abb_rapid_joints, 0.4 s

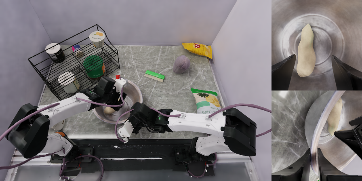R joints 66 81 44 -13 -2 -71, 169 12 101, 24 61 -76, 59 53 61, 15. L joints -37 83 46 -15 4 0, 267 93 84, 46 -43 -78, -63 -77 5, 73. Camera -123 8 861, 51 -2 -86, -1 -100 2
T_ROB_R: MoveAbsJ [65.6,81.0,43.5,-12.7,-1.7,-70.5], vmax, fine, tool0;
T_ROB_R: g_MoveTo 14.6;
T_ROB_L: MoveAbsJ [-36.9,82.7,45.7,-15.0,3.7,-0.2], vmax, fine, tool0;
T_ROB_L: g_MoveTo 73.3;

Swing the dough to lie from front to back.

T_ROB_R: g_MoveTo 6.8;
T_ROB_L: MoveAbsJ [-38.3,83.7,48.7,-20.6,1.7,1.6], vmax, fine, tool0;
T_ROB_L: g_MoveTo 73.1;
